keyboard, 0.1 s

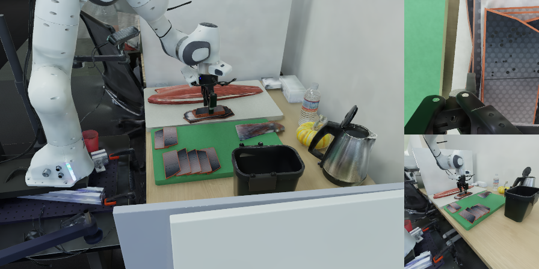R 28 685 1167, 0 100 -1, -27 1 96, 67. Camera 741, 0 57 82, 100 0 0

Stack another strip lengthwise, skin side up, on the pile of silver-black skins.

> r1 x1
